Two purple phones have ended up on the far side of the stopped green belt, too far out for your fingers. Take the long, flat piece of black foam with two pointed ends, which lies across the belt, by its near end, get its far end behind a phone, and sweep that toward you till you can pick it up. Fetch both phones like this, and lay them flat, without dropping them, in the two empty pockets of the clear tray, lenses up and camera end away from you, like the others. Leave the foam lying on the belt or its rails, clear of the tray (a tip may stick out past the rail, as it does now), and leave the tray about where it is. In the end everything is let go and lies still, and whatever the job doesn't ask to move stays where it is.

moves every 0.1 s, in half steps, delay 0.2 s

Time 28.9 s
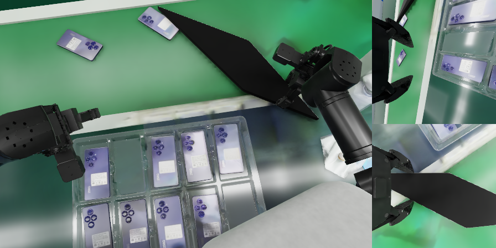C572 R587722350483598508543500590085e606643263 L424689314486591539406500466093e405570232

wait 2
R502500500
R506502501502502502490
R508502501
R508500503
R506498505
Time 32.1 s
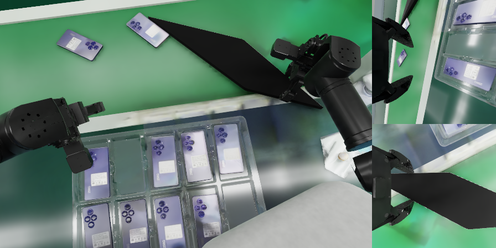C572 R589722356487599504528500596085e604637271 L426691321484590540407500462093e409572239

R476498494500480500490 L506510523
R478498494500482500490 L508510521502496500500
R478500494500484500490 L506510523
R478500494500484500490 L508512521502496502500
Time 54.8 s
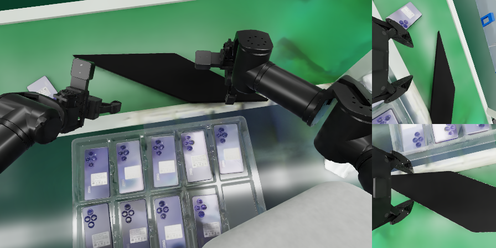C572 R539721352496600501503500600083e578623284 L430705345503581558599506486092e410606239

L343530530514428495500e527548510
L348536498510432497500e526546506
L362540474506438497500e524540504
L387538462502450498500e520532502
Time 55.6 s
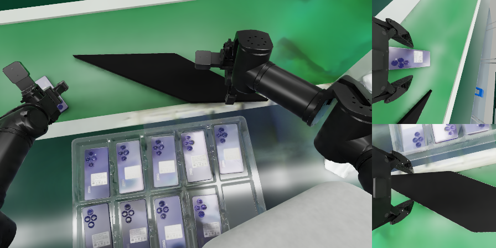C572 R539721352496600501503500600083e578623284 L380715347458574552578500562092e418620241

hold
hold
hold
hold
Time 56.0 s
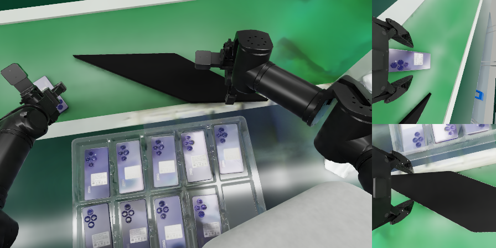C572 R539721352496600501503500600083e578623284 L379716346458574552578500563092e419621242

L498504502
R500502500 L496508502
R500502500500500500514 L496514502
R500500500500500500510 L496520502
R504498498500500500508 L496524502
R508498497 L496522502
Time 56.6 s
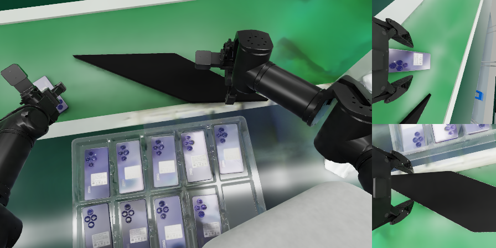C572 R539721353496600501503499600088e579623285 L378718347458574552577500563092e421622243

R518496496 L494520501
R523494492 L494518503
R521490494 L496518504
R515486493 L496514504
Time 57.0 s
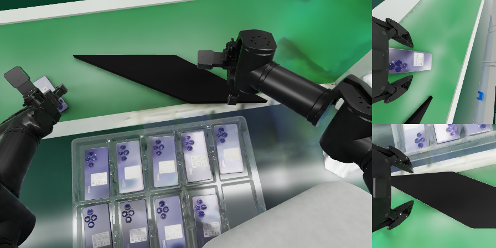C572 R542720352496600501504499600092e583623285 L378722347458574552577500563092e425624246

R510482495 L498510504500500500460
R510478497 L496506504500500500460
R510476499 L498502504500500500460
R512478499 L498498502500500500460
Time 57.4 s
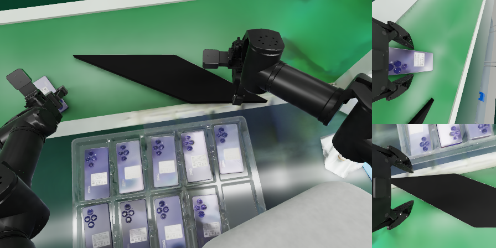C572 R545716351496600501504500600092e588622285 L377725348458575552577500563079e430626249

R514482497 L500498502500500500460
R518484496 L500498502500500500460
R520484496
R520484496
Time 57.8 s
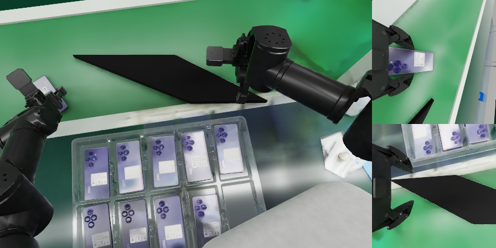C572 R548712350496600501504500600092e593621285 L377725348458575552577500564079e431626250

R520484496 L500494500
R520484496 L500488500
R520484496 L498482500
R518484496 L500478500
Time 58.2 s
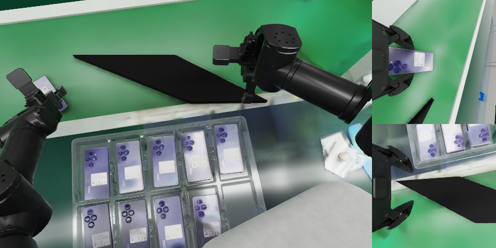C572 R552709349496600501503500600092e599620285 L377724348458575551577500563079e429625249

R518484496 L502476498502506500490
R520484496 L504474498502512500490
R520484496 L505476494500522500490
R520484496 L509480495500532500490
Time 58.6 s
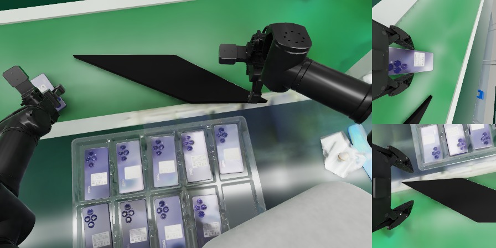C572 R555707348496600501503500600092e603619284 L377720348459574553579499561079e423623245

R518484498 L506476497500534502490
R518484498 L506476497500532502490
R518482496 L508474499500532500490
R520482496 L506476497500534500490
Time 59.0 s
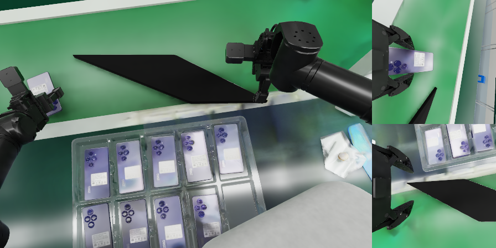C572 R560703347496600501503499600092e609617283 L380716347474575561592500539079e415618239

R518484496 L504474496502534500490
R518484496 L507476495500532500490
R518484496 L507476495500532502490
R520482496 L506476497502532502490
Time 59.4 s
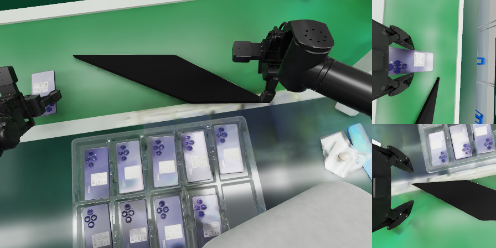C572 R564700346496600501503499600092e613615282 L382711346491575566599499515079e411614237

R520482496 L506476497500532500490
R518484496 L504476496500532500490
R514486497 L498478500502524502490
R510490497 L498486500502518502490
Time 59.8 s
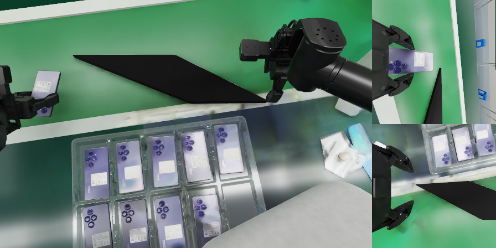C572 R568697345496600501503499600092e617614281 L385707345506575566600499492079e410611236

R506494499 L500492500500510500490
L498496502
L500498504
hold
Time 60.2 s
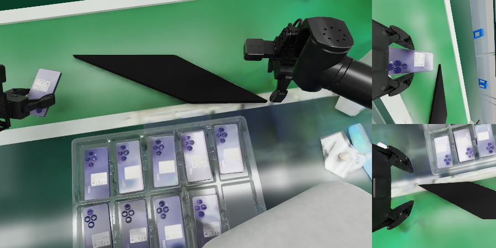C572 R569696345496600501503499600092e619613281 L385705344513575565598500481079e410610237

hold
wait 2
L524500506500506500490e500500500
L589506520500522498490e507502511
L682514532499546492490e518506526
